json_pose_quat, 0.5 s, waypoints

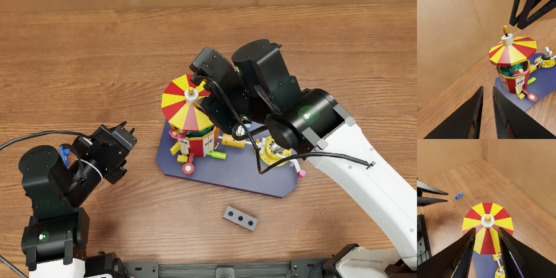R 322 41 292, 42 62 -66, 83 -56 0, 37. L 273 192 253, 82 -47 -34, -57 -73 -38, 17. Camera 30 36 886, 33 -1 -94, -2 -100 0
{"right": {"position": [0.322, 0.041, 0.292], "rotation": [0.193, -0.804, -0.428, -0.364], "gripper": 0.037}, "left": {"position": [0.273, 0.192, 0.253], "rotation": [0.028, 0.729, -0.369, 0.576], "gripper": 0.017}}

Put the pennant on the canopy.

{"right": {"position": [0.288, -0.029, 0.316], "rotation": [0.222, -0.793, -0.404, -0.398], "gripper": 0.038}, "left": {"position": [0.292, 0.248, 0.203], "rotation": [0.008, 0.818, -0.241, 0.522], "gripper": 0.016}}
